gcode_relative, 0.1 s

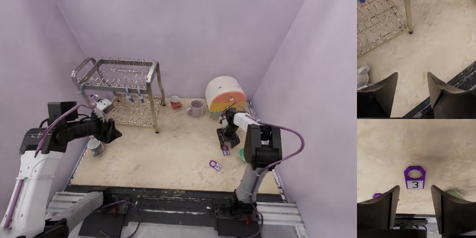R 328 -314 34, 2 0 -100, 12 -99 0, 59. L 238 244 307, 66 -47 -58, -58 -81 1, 55. Camera -91 -47 801, 63 4 -78, 4 -100 -1

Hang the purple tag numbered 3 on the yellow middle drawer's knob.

T1 G91 G1 X-0.4 Y0.1 Z-2.5 A0.0 B0.0 C0.0 S59.6
T2 G91 G1 X0.0 Y0.0 Z0.0 A0.0 B0.0 C0.0 S55.2
